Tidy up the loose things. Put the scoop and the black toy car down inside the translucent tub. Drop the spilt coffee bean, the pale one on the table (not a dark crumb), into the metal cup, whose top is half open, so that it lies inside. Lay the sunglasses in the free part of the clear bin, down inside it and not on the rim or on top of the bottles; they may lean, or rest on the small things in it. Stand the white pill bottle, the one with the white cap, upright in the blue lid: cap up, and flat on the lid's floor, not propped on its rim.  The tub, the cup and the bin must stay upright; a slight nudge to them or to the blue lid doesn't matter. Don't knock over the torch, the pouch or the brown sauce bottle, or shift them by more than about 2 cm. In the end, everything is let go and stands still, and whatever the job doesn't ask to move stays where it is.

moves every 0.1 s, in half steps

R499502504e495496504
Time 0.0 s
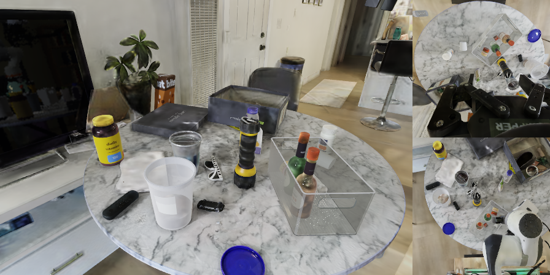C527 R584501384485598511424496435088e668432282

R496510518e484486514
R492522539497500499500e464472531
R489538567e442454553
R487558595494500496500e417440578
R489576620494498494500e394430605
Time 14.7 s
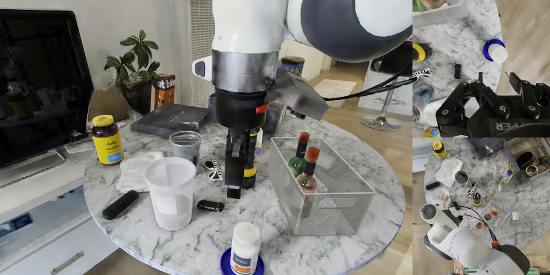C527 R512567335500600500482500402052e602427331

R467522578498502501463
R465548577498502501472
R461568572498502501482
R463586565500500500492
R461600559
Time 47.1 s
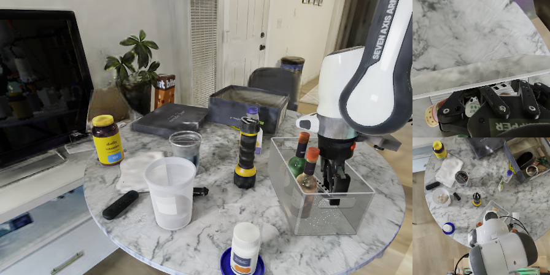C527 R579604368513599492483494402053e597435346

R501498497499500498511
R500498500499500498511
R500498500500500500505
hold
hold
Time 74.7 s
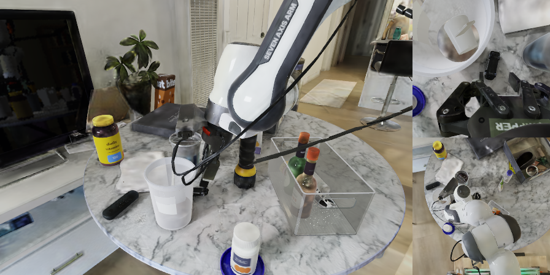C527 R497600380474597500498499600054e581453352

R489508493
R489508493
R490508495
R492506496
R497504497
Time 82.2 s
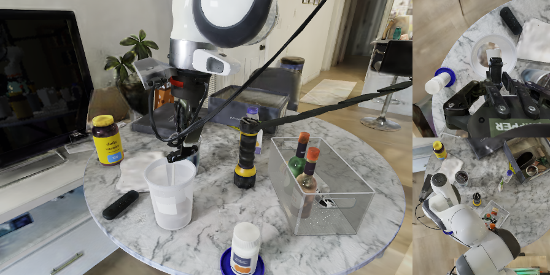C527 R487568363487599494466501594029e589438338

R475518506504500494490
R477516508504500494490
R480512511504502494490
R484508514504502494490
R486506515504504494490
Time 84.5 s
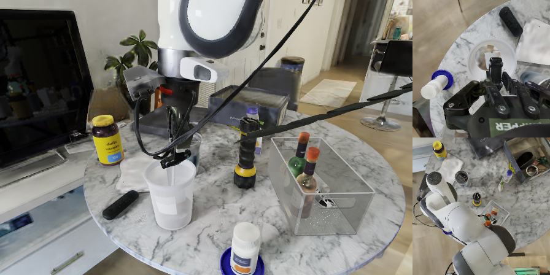C527 R483572362491599496465501594029e584442338

R465562478500498500490
R465552489
R468548498
R472544503
R475540506
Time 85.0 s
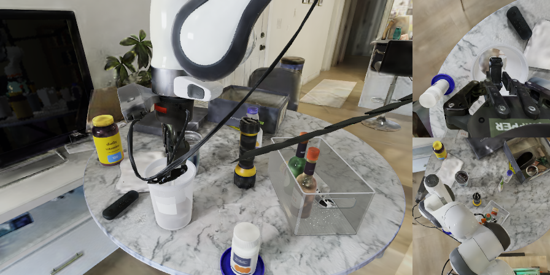C527 R481579359492600495464502593029e580446338

R477538506
R478536505
R478530505501500504490
R480530504
R480530504
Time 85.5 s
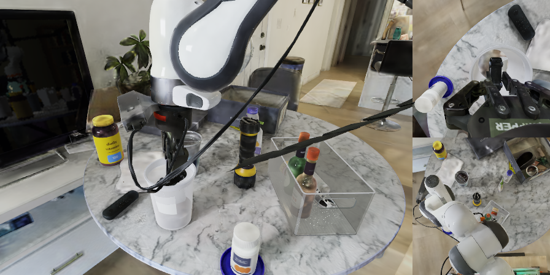C527 R480582359493600495464502593029e578449339

R480530504
R482526504
R482520504
R482516504
R483514506
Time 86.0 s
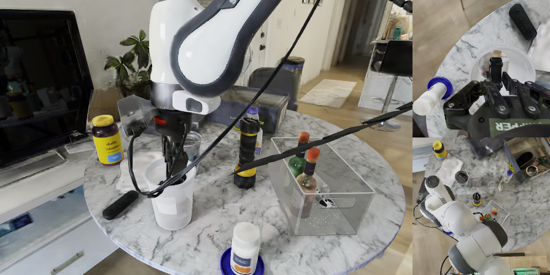C527 R480584359492600495464502593029e577450339

R483512506
R485512505
R491510503
R494506502
hold
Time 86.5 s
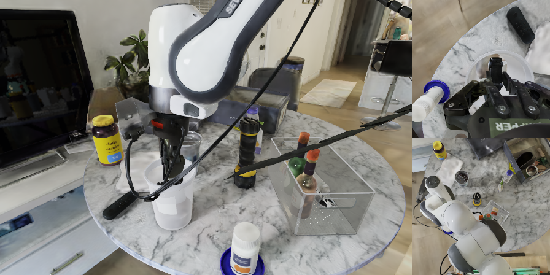C527 R478586360491599495464501593029e576451339

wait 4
R504498499
R504498499
R504498499
R504498499
R504498499
R504498499500498500514
R504498499500498500511
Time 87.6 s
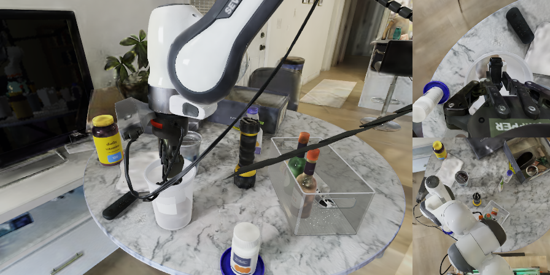C527 R478586360491599496464501593032e576452339

R504498499500500500511
R504498499
R504498499
R504498499
R504498499
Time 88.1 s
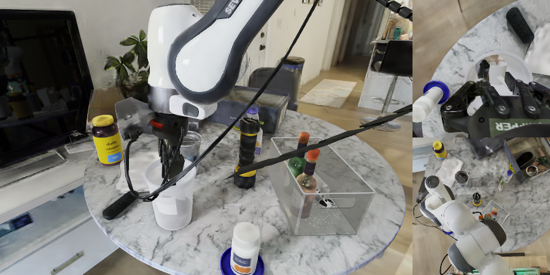C527 R478586360491599496464501593040e576452339

R504498499
R504498499
R504498499
hold
hold
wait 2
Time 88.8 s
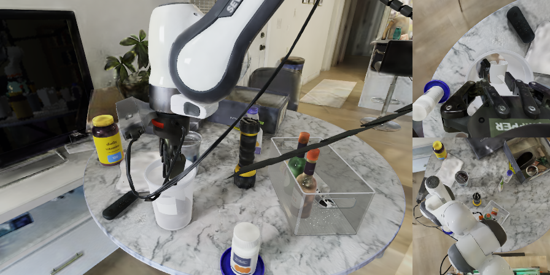C527 R478586359491599496464501593040e577450339

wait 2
R498456501
R498410501
R500372500499500498540
R508348497497500497540
R511386494497500497540
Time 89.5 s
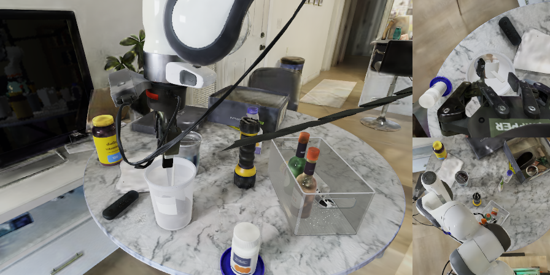C527 R476569361489599497464499593056e581444337

R514434491497500497536
R513480489495500497527
R511506488494500496518
R507512489494500496509
R503508491495500497500
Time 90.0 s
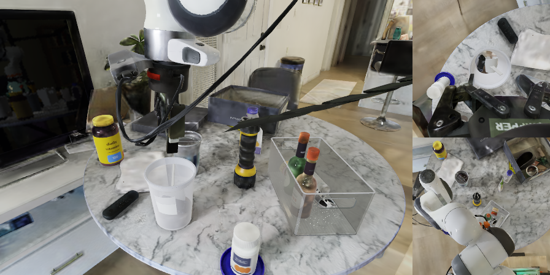C527 R478563360490599497464499593088e585440336

R499504492
R496504495
R495502497
R496502501
R495502504
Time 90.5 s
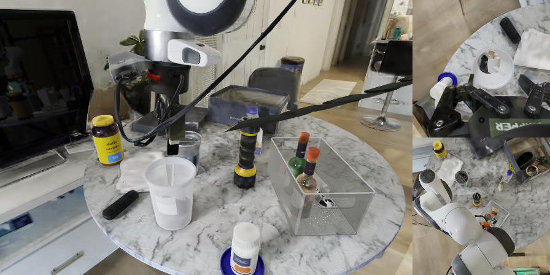C527 R479564359491599495464501593088e585440336

R495502504
R495502504
R494500502
R494500502
R496500501
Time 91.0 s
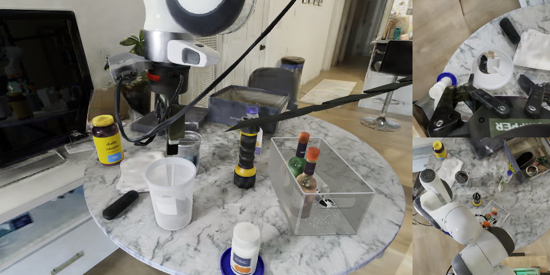C527 R478564360490599495464501593088e585441337

hold
hold
hold
hold
hold
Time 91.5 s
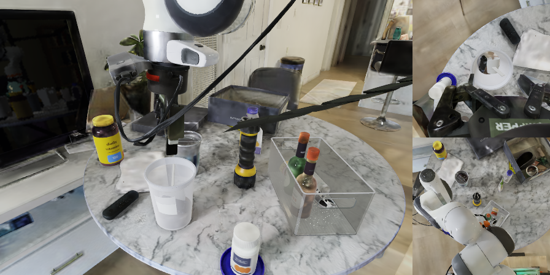C527 R478564360490599495464501593088e585441337

hold
hold
hold
hold
hold
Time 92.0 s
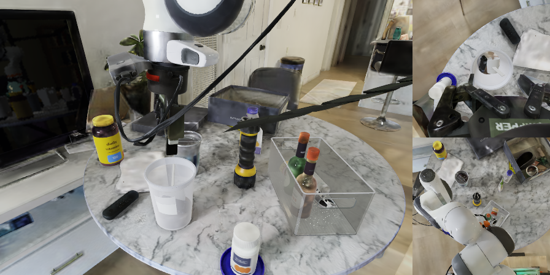C527 R478564360490599495464501593088e585441337

hold
hold
hold
hold
hold
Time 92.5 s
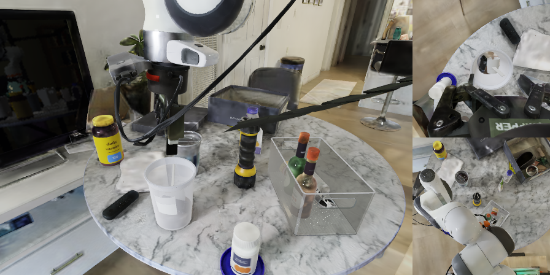C527 R478564360490599495464501593088e585441337

done
